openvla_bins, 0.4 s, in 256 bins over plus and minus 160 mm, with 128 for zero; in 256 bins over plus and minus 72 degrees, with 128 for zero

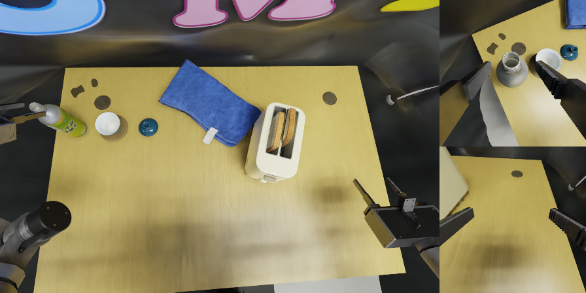R 446 105 589, -6 -63 77, 100 -4 4, 92. L -503 -97 536, 18 -34 92, 92 39 -3, 56. Camera 731, 6 -23 -97

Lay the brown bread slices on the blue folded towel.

128 128 128 128 128 128 255 125 133 112 128 128 128 157
